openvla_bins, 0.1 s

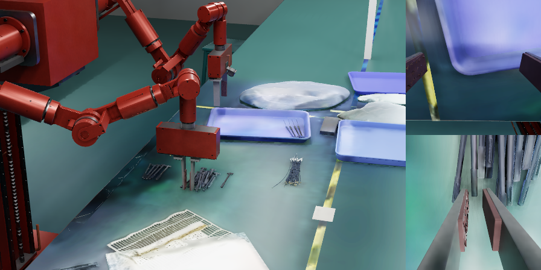R -39 135 1803, 0 92 39, 96 10 -24, 13. L 61 -129 2280, 2 93 38, -27 37 -89, 94. Camera 831, 0 -92 -39

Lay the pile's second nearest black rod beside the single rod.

128 128 129 128 128 128 32 128 128 128 128 128 128 255
